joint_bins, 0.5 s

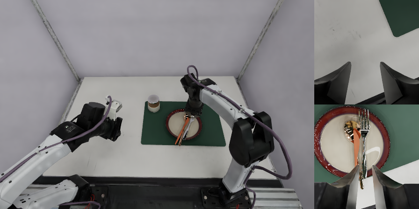R joints 22 101 87 -59 17 44, 351 -191 129, 36 -18 -92, -42 -91 2, 25. L joints -30 58 48 -36 -3 -3, 243 180 159, 63 -29 -73, -43 -91 -1, 50. Camera -114 -34 796, 62 3 -78, 2 -100 -2

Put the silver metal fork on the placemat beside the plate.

128 137 105 153 121 128 76 128 128 128 128 128 128 148
